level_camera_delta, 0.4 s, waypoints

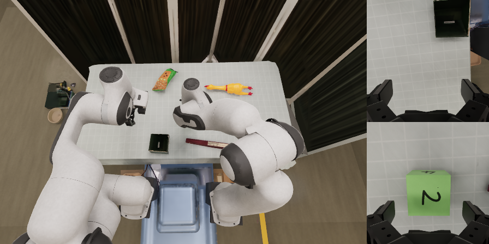R 42 1007 414, 1 100 0, -4 0 -100, 85. L -222 803 324, -2 100 1, -10 0 -100, 85. Camera 1123, 1 94 33, 100 -1 0

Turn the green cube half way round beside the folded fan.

R497575502499499500500
